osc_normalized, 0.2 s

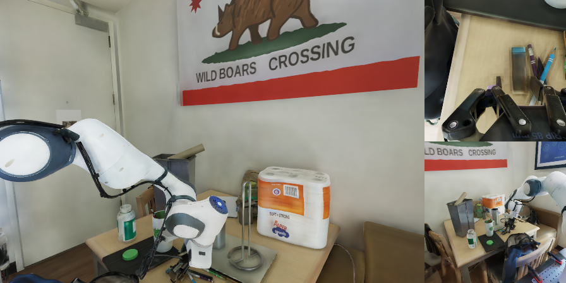R 651 -74 21, -6 50 -87, 99 12 -1, 50. Camera 218 -619 569, 75 65 -11, 66 -75 -2

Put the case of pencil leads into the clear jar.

[0.000, 0.000, 0.000, 0.000, 0.000, 0.000, -0.13]
